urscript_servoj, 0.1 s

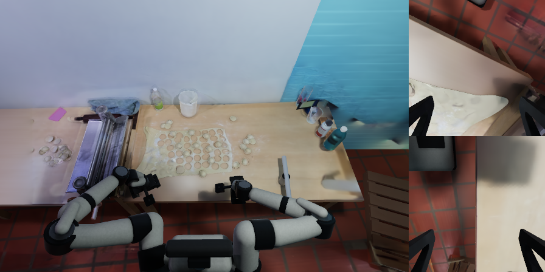R joints -55 73 -74 -142 -7 59 -57, 313 -173 134, 4 0 -100, 100 2 4, 89. L joints -13 117 -8 -143 -9 -33 -57, 309 266 187, -1 -1 -100, -45 89 -1, 89. Camera -83 -17 1270, 55 0 -84, 0 -100 0
servoj([-0.9620, 1.2683, -1.2941, -2.4839, -0.1196, 1.0222, -0.9888]) # right
rq_move(2) # right
servoj([-0.2231, 2.0473, -0.1353, -2.4924, -0.1656, -0.5741, -0.9915]) # left
rq_move(3) # left

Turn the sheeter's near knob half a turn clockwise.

servoj([-0.9642, 1.2686, -1.2890, -2.4787, -0.1182, 1.0163, -0.9944]) # right
rq_move(3) # right
servoj([-0.3123, 2.1515, -0.2277, -2.4363, -0.0787, -0.5566, -0.9503]) # left
